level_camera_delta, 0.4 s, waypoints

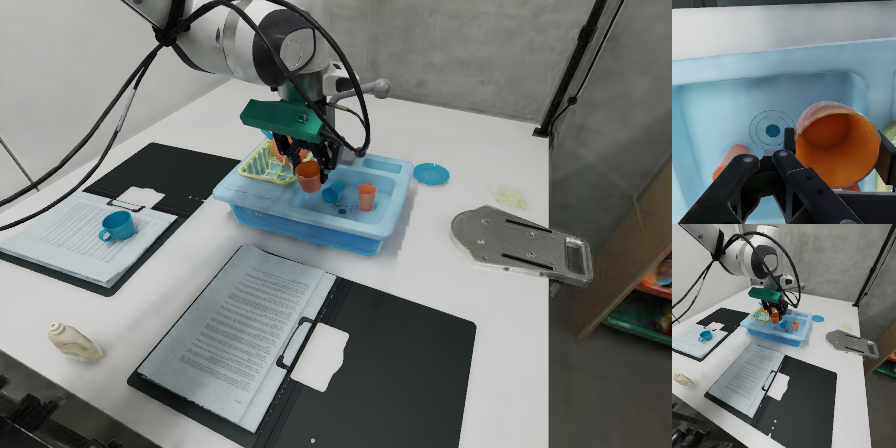R -51 402 571, 1 100 5, -90 -1 44, 57. Camera 559, 0 69 73, 100 0 0

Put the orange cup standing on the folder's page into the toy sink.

R510559509498499500461
